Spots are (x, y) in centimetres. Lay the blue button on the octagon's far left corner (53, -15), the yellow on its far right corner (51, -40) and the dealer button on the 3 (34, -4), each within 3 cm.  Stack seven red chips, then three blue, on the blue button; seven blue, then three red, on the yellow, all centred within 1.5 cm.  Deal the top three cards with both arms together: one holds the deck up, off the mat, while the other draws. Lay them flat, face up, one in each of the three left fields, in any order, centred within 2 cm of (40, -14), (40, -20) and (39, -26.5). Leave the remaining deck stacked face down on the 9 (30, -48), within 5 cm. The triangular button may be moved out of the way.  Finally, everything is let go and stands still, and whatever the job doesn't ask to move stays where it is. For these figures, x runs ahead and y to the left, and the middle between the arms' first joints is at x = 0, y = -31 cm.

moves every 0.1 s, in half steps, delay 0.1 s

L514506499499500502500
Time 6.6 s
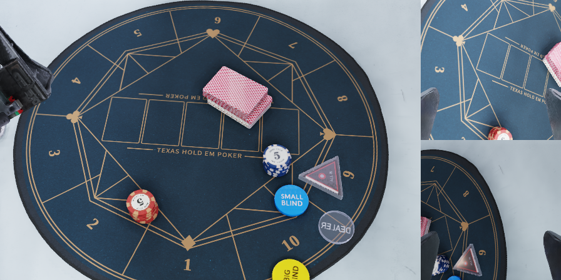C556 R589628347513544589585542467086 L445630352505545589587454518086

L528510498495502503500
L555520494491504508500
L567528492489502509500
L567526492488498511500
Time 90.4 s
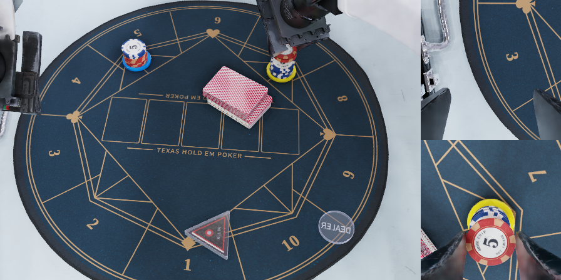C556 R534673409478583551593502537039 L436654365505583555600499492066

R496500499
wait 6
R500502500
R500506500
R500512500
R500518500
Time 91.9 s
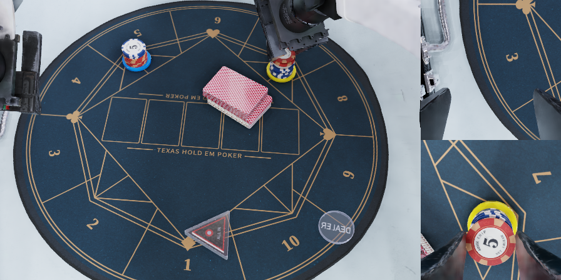C556 R533675409477583551593503537039 L436654365505583556600499492066

R500510500
R500508500
R500506500
R500506500
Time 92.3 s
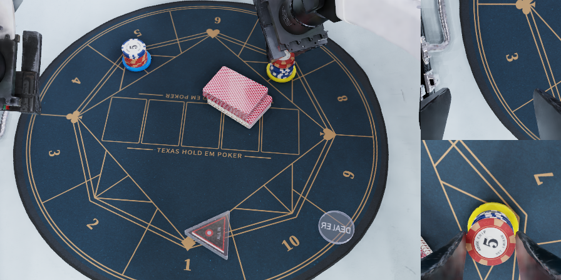C556 R533676409477583551593503538039 L436654365505583556600499492066

R500506497
R500508497
R500506497
hold
hold
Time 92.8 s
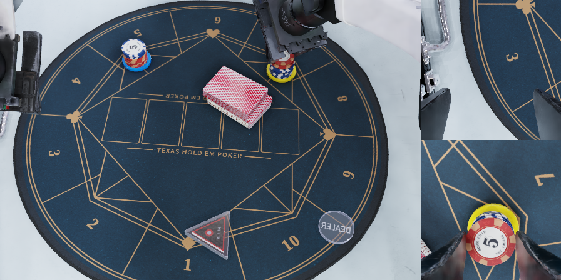C556 R533677409477583551593503538039 L436654365505583556600499492066

hold
R501502496
R501502496
R501502496497500500519
R501502496497500500519
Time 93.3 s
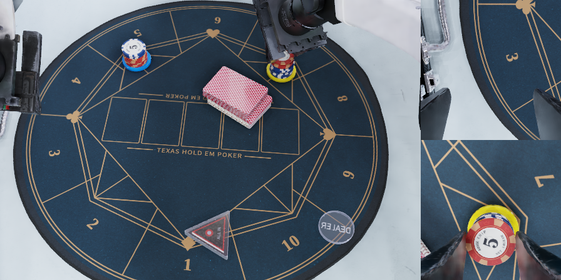C556 R533677410476582552593503538039 L436654365505583556600499492066

R501502496497500500519
hold
hold
hold
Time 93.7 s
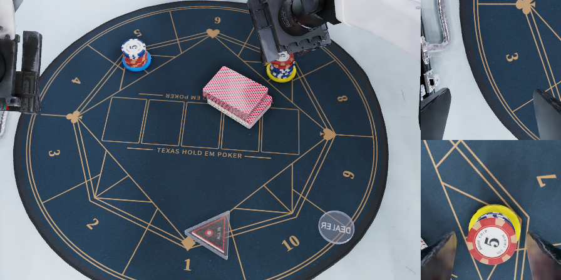C556 R533677409476583551592503538057 L436654365505583556600499492066

hold
R502486501 L515500497500504500500
R502472501 L529502494502510501500
R502444504 L556504484502520501500
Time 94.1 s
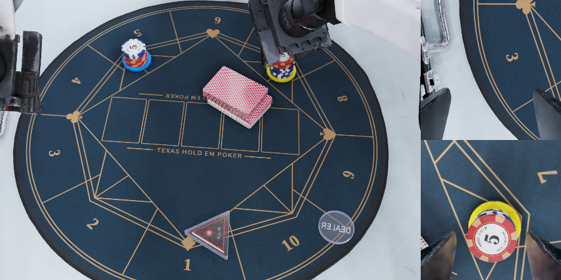C556 R533677408477584549592503538057 L436655365505583555600499492066

R499416510 L579504478503530500500
R495398515507500501500 L586498476503532500500
R510402501507504501500 L588492478507532498500
R524414484504506501500 L589488479507534498500
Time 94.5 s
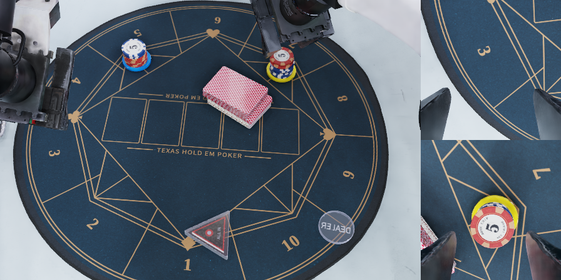C556 R533670409477584549592504538057 L446658362512585552598499478066

R536420467503508500500 L593488475507536498500
R532420475507508501500 L568486482507526498500
R543420468510512503500 L568490482507526498500
R551432459511516502500 L569492481505528497500
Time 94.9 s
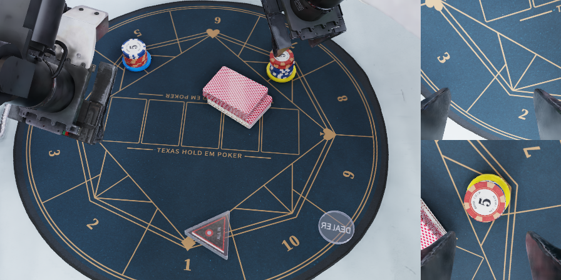C556 R537666404479586547593504536057 L459658358520584550593500463066

R565446445511520502500 L586492476505534497500
R552444471516518503500 L571492482505528497500
R552440479520520504500 L572496483504530498500
R553438482521520503500 L575500483504530498500
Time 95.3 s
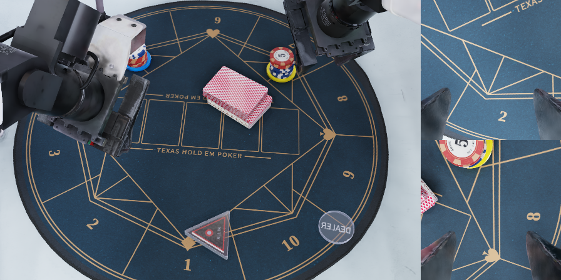C556 R546665394482588544595504531057 L469658355527583548587500451066

R564448465520522501500 L590502478501536498500
R552448476518520500500 L575496483503530497500
R554446480520520501506 L577490487504530495500
R555450479520520501506 L582482491508530494500
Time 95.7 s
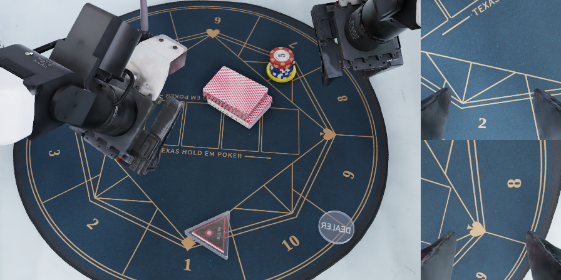C556 R554663386486587546597503524058 L479662350533585542579499439066

R567458462517522502500 L600480488508536494500
R556458472516520500500 L586480489508532494500
R555454476518520500500 L584480491507532492500
R556456474518520500500 L586480489507532492500
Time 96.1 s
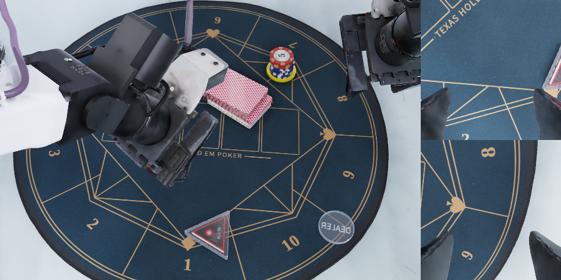C556 R563661378489587548599503516062 L490663347539584537570500428066

R568466458514522499500 L600482485507536492500
R557466470514520499500 L587482488505532494500
R556464472515518497500 L585482484505532494500
R557468464514518496500 L587480485505532494500
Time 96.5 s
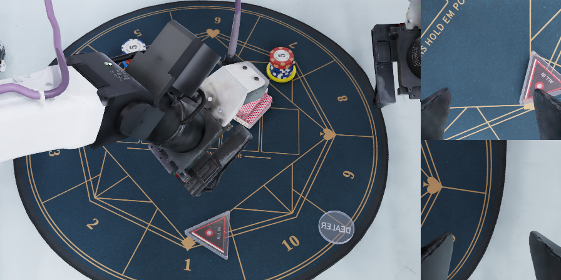C556 R572659371493586550600503508062 L501664345544584532559500419066

R569474451511520496500 L599482480505536494500
R558472466511518496500 L585482481504532493500
R560470464511518496505 L584484479504532493500
R559478459510516495505 L586484479504534493500
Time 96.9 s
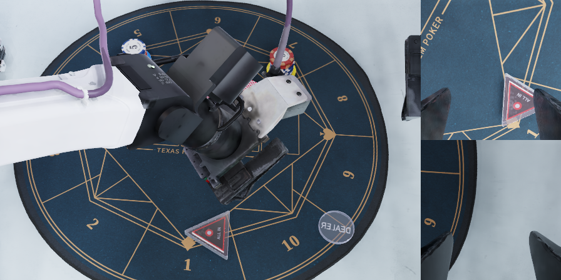C556 R581657364497585553600503500063 L512664342548584525547500412066

R569484441505518494500 L602482477504538493500
R559482453505514494500 L586484476502534494500
R555480455507512495500 L582486473502534494500
R555484452504510495500 L583486471501536496500
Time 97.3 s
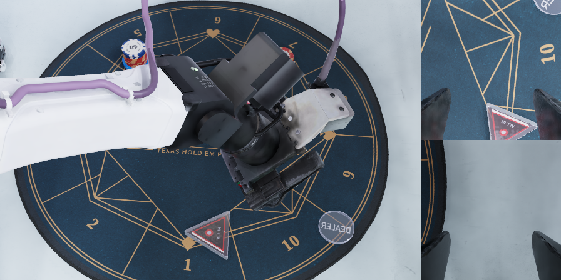C556 R590656356503584554599503490067 L523665340552583519534500406066

R562490440501512496500 L595488469501540496500
R546486455503508497500 L577488469500534497500
R530488468503504497500 L570494465498534499500
R515492479 L564494465498532499500
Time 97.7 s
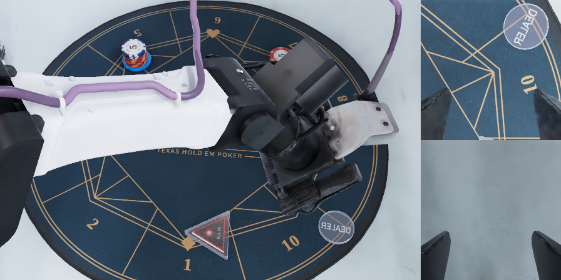C556 R599655348509584554598501481067 L535666337555583512520501402066

R514496480501498498500 L571492469500532497500
R516494482503500497500 L567494465500532497500
R510492488 L545492470498524499500
R504490493 L528498477498518499500
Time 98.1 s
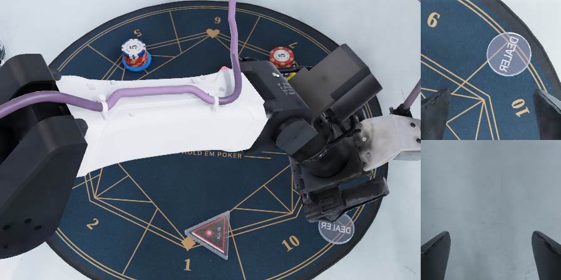C556 R601655346509584553598501481067 L544667335556583506508501400066

R500492497 L518504482497514497500
R500492497 L517508483497512497500
R501492498 L517512483497512497500
R501492498 L519510484498510496500
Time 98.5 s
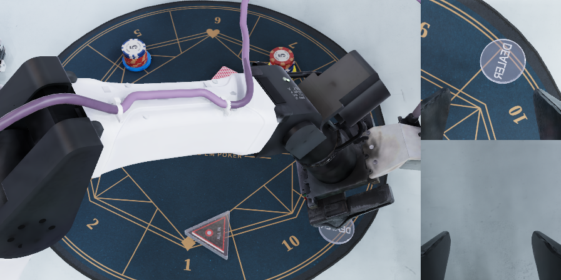C556 R601655345510584553598501481067 L546669334555583503505500400066

R501492498 L520508486498510496500
R501496498 L519508484498510496500
L514512483500508497500
L514508483500508497500
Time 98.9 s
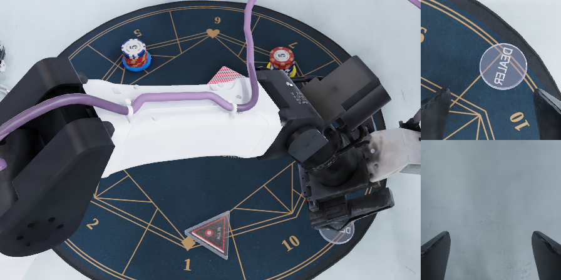C556 R601654345510583555598500482067 L547671334556583502504500400066

L512502484500508497500
L512500484500508497500
L509500484500508497500
L509500484498508499500
